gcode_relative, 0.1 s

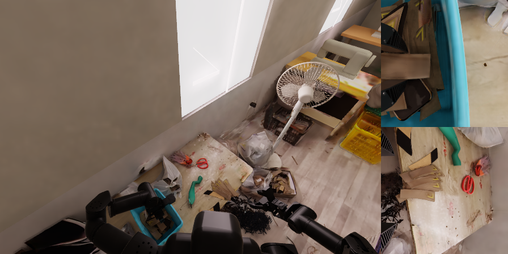R 410 -295 234, 57 47 -67, 64 -77 0, 88. L 275 292 129, 0 -1 -100, -80 -61 1, 41. Camera -62 69 1410, 66 4 -75, 6 -100 0

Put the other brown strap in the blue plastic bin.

T1 G91 G1 X0.0 Y0.0 Z0.0 A0.0 B0.0 C0.0 S87.6
T2 G91 G1 X-0.3 Y0.1 Z0.2 A0.0 B0.0 C0.0 S52.4
